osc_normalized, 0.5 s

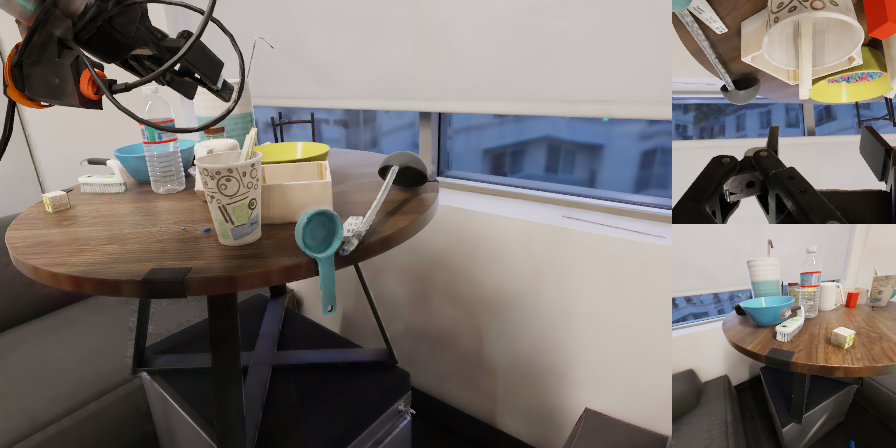R 426 -156 201, 83 5 -55, -3 100 3, 61. Camera 71 -611 233, 74 57 -36, 59 -80 -5

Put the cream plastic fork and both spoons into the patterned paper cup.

[-0.005, -0.004, 0.008, 0.000, 0.000, 0.000, -0.40]
